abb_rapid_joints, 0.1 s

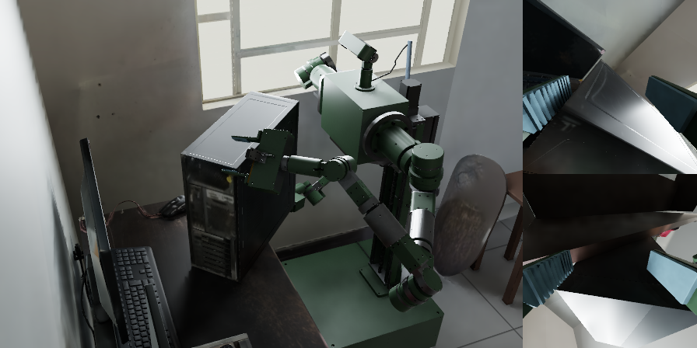R joints 64 -99 -100 -89 133 46 31, 308 -78 -32, 80 56 24, -57 82 0, 86. L joints 5 36 -38 -118 -78 43 -65, 527 252 434, 65 -74 -15, -48 -56 67, 85. Camera 871 1411 1201, -28 -78 -56, -94 34 0
T_ROB_R: MoveAbsJ [64.2,-99.1,-100.0,-88.8,132.6,45.6,31.0], vmax, fine, tool0;
T_ROB_R: g_MoveTo 86.0;
T_ROB_L: MoveAbsJ [5.3,36.3,-38.2,-117.5,-77.9,43.4,-65.5], vmax, fine, tool0;
T_ROB_L: g_MoveTo 85.4;

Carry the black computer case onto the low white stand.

T_ROB_R: MoveAbsJ [64.6,-99.3,-100.0,-88.5,132.6,45.5,30.7], vmax, fine, tool0;
T_ROB_R: g_MoveTo 85.7;
T_ROB_L: MoveAbsJ [5.3,36.3,-38.2,-117.6,-77.7,43.4,-65.6], vmax, fine, tool0;
T_ROB_L: g_MoveTo 86.0;
